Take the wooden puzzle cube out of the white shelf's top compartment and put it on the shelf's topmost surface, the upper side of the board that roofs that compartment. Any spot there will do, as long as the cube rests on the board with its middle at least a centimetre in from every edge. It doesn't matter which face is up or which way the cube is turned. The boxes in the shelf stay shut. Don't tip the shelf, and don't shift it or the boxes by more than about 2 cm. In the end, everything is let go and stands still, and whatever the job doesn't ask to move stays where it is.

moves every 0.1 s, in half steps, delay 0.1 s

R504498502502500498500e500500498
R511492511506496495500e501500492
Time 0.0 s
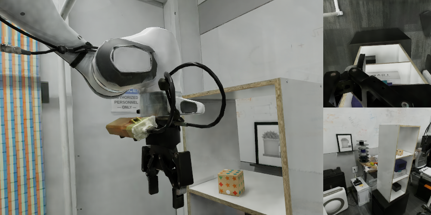C497 R497543353497600497445500583087e399429310

R526482524513492489500e502502482
R541470540521486484500e503504468
R554456553528480476500e506506454
R565442564534476473500e509508441
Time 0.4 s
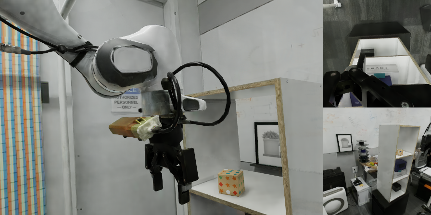C497 R501541357503600503442499582087e399429308

R570432572541474467500e516510431
R576426577545472466500e525514424
R576426579547472464500e535518419
R576430577547472464500e549522418
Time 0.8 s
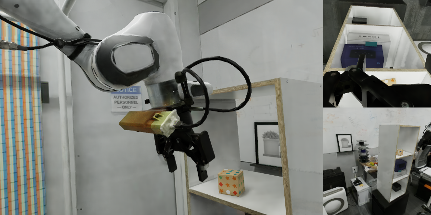C497 R514532368520595525431496573087e403431299

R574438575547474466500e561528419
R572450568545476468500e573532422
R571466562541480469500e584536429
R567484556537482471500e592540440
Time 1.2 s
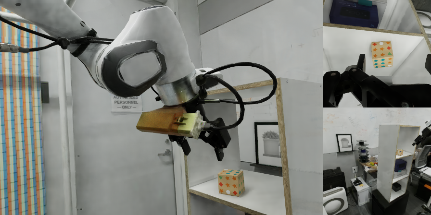C497 R525525376531584544424494565087e411434290

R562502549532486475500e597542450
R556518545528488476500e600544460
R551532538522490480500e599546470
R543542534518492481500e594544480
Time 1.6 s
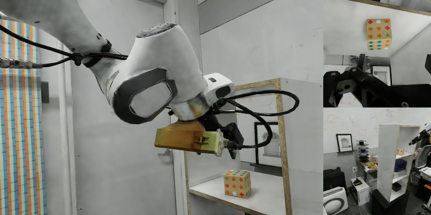C497 R534528383539571558419496559087e425439284

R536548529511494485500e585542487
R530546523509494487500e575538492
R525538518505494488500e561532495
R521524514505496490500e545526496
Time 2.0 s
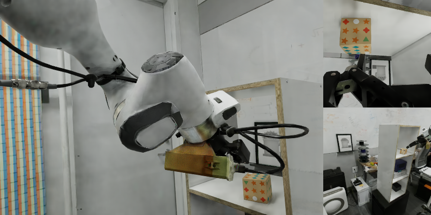C497 R537535385542567561418498558087e434443283

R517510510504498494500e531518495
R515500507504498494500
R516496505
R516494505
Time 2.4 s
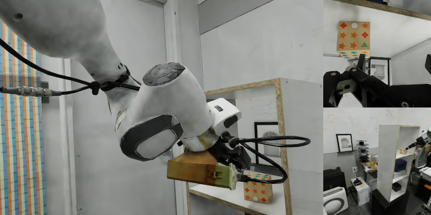C497 R538538386542566562418499557087e438445283

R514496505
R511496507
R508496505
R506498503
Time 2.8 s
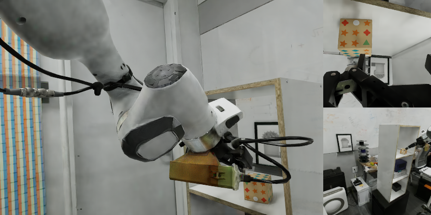C497 R539537386543564563418500557087e439446282

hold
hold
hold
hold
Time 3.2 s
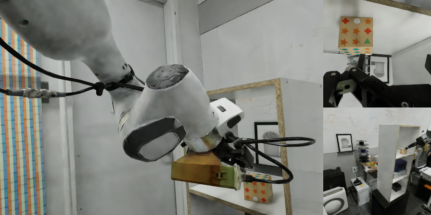C497 R540537387543564564418500557087e440447282

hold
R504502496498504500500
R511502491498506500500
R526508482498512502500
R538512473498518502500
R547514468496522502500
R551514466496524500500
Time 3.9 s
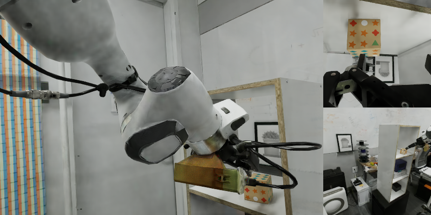C497 R544538384546563562420499561087e441447283

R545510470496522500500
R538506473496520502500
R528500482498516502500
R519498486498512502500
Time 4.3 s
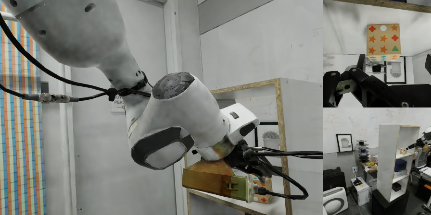C497 R550541380552563558426500567087e444447286

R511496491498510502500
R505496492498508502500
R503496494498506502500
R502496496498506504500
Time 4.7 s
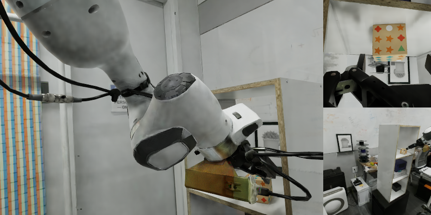C497 R551541379553563556427500569087e444447287

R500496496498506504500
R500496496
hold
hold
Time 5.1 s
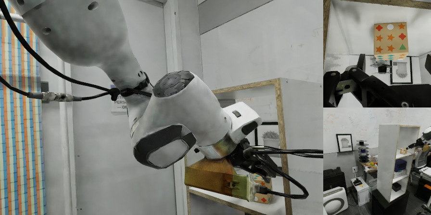C497 R552540379554564554429500571087e443446289

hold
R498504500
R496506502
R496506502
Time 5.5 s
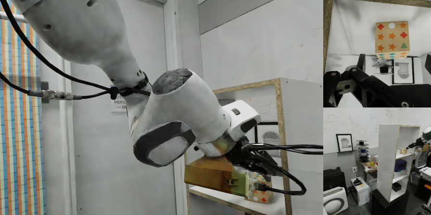C497 R552539379555564554430501571087e443445290

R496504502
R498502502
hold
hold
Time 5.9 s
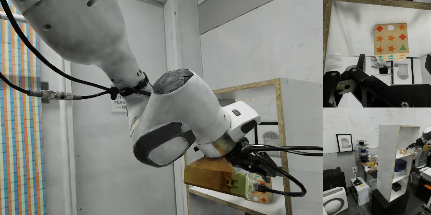C497 R552540379554565554429500571087e443445290

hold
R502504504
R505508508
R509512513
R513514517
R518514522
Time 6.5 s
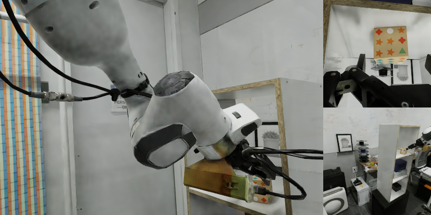C497 R551542379553566553429500571087e444445291

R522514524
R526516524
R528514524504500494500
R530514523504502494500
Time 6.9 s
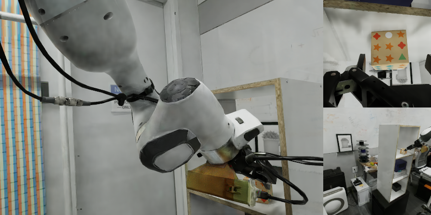C497 R553545382552567554429499570087e447447293

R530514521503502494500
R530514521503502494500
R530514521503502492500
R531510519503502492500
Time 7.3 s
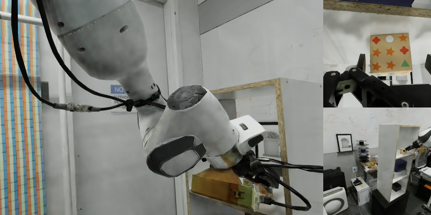C497 R556549385551567554429498570087e452449295

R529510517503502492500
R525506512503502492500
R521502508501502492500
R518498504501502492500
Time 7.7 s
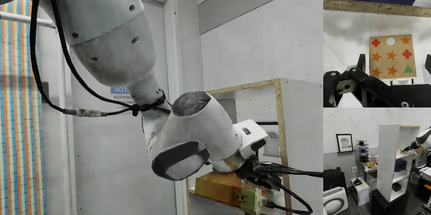C497 R557550387551566555429498570087e454451296

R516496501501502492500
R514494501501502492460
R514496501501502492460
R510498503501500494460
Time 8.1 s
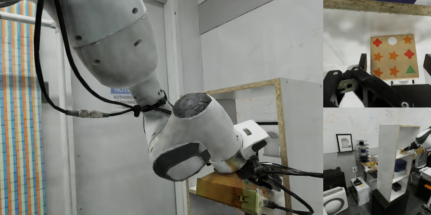C497 R558550387552565554429498570079e455452296

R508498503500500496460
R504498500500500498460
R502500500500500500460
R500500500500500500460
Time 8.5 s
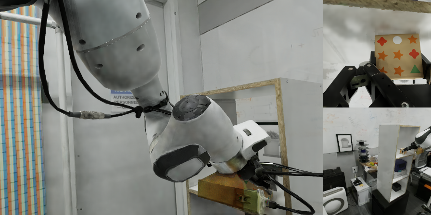C497 R559550388554564555429500571059e456452296

R500500500500500500460
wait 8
R496496496
R491492493
R474480480
R457468468
R436454454
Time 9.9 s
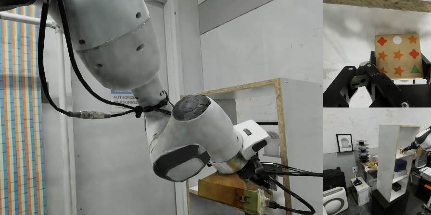C497 R559549387554564555429499571059e455452295

R421448443
R409446438
R403450437492498501490
R403456441492498503490
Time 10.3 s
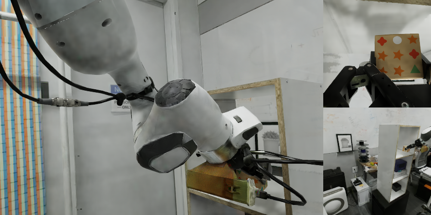C497 R552540381556561556430499571059e446448288

R404462446491498507490
R410466450491498509490
R414466452491498509490
R418460455493498509490
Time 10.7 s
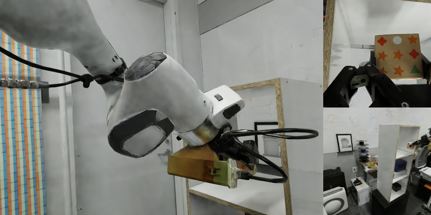C497 R543529373557560556430501571059e430442282

R417456457493498509490
R419444461493498511490
R421432463495498512490
R425410465497498510490
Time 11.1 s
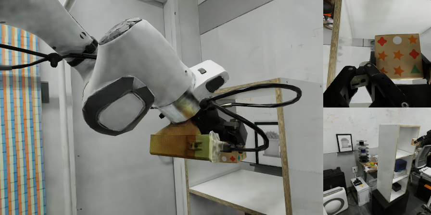C497 R535518368557561555429502571059e412439279

R428396468497500510490
R438380475497500510490
R450368480495500510490
R473364492495500512490
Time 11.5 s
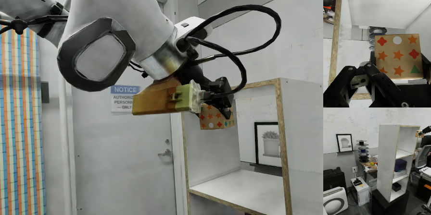C497 R529497364557560556429501570059e394440276

R492368503493502511490
R522386524491502513490
R547402540489504513490
R577440563487506515490
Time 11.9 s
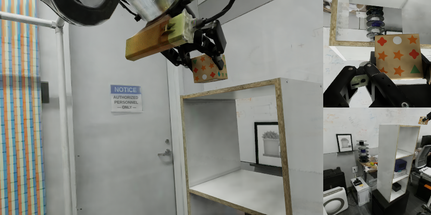C497 R529471365557558559427501569059e389441276

R599472583487506515490
R607518589487506515490
R609550588489504515490
R594574570489504513490
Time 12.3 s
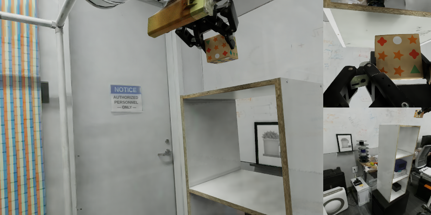C497 R540461375556559558428500569059e399436284

R582580555489504509490
R561578535489504507490
R544572524492504505490
R527562514494502505490
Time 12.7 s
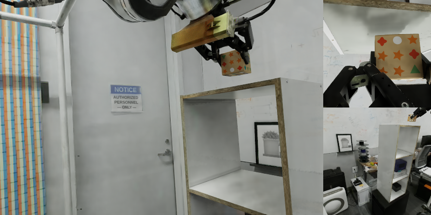C497 R551469384555562557428499570059e411432295

R517554508494502505490
R510544503494502505490
R506538503494502503490
R504534502494500503490
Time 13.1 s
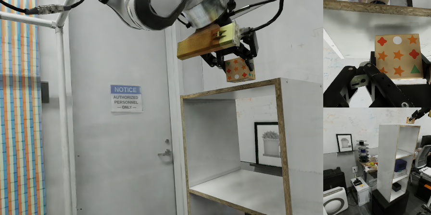C497 R553472385555562556429500570059e413432298

R502534502494500505490
R502536502496500506490
R502534502496502506490
R500532502496502506490
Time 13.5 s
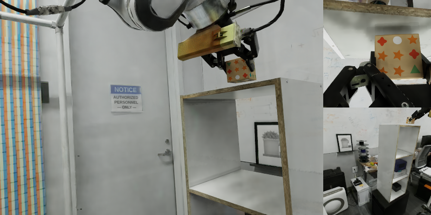C497 R553473385555562556429500570059e413432298

R498524502
R498516500
R496508498
R496502496
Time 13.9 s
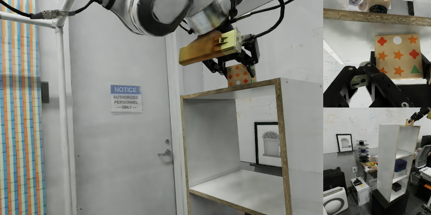C497 R554476385554564554429501570059e414431300

R496502496
R496502496
R496502496
R496502496
R494502496
R494502497
R494502499
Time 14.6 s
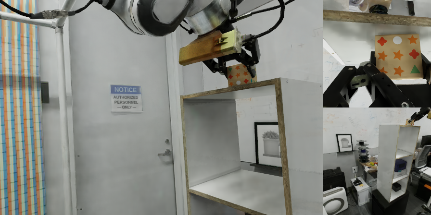C497 R554476385554564554430500571059e414431300

R494502499
R496502502
R496502502
R496502502
R496502502
R496502502
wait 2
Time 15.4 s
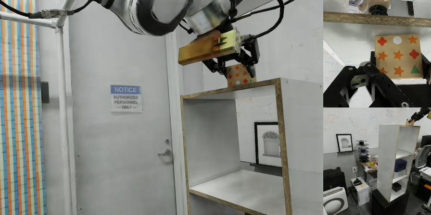C497 R553476385554564555429499571059e413431300

hold
hold
R500502500498498500529
R500500500498500500529
R500500498500500500529
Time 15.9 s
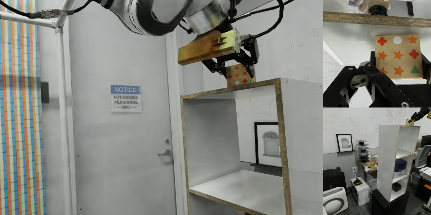C497 R553476385554564554429500570063e413431300

R502496498500500498520
R501488494500500498511
R497482490
R480462472
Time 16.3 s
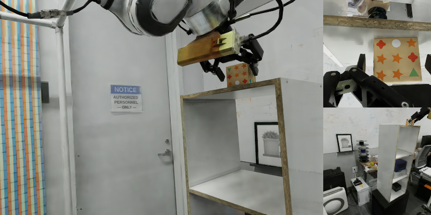C497 R553477385553565554429500570087e413431299

R461446459
R446432447
R439426441
R448442453
